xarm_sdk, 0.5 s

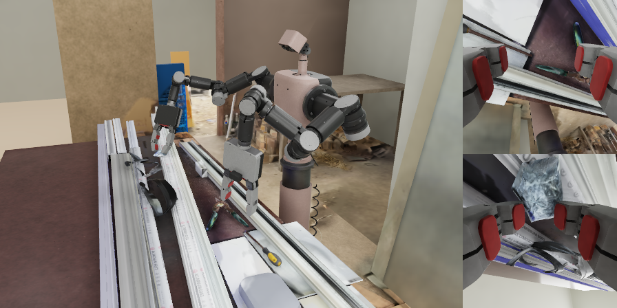R 573 -539 73, 35 31 -88, -66 75 0, 43. L 440 354 145, -2 -25 -97, 49 -85 21, 106. Camera 946 1678 866, -32 -88 -34, -94 34 0
right.set_servo_cartesian([572.8, -539.1, 73.1, 180.0, 28.1, -138.5])
right.set_gripper_position(343)
left.set_servo_cartesian([439.6, 353.6, 145.4, 168.0, 8.0, 28.0])
left.set_gripper_position(850)

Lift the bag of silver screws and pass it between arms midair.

right.set_servo_cartesian([570.9, -545.9, 69.6, 179.9, 28.1, -143.7])
right.set_gripper_position(386)
left.set_servo_cartesian([439.0, 352.2, 144.5, 167.6, 8.4, 27.8])
left.set_gripper_position(847)
